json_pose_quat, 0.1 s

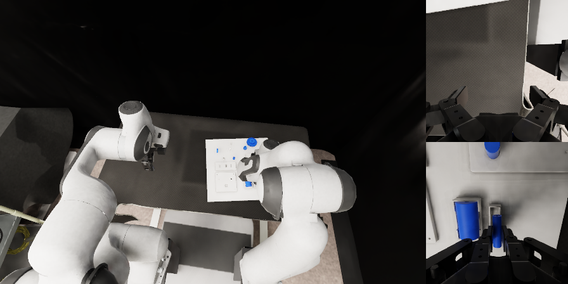R 383 -234 52, -10 -1 -100, 15 -99 0, 13. L 327 250 316, -2 -1 -100, -100 0 2, 85. Camera -81 -23 1156, 53 4 -85, 10 -100 2
{"right": {"position": [0.383, -0.234, 0.052], "rotation": [0.002, 0.996, 0.076, -0.050], "gripper": 0.013}, "left": {"position": [0.327, 0.250, 0.316], "rotation": [0.009, 0.709, -0.705, -0.003], "gripper": 0.085}}

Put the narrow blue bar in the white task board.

{"right": {"position": [0.382, -0.231, 0.053], "rotation": [0.003, 0.996, 0.070, -0.050], "gripper": 0.000}}
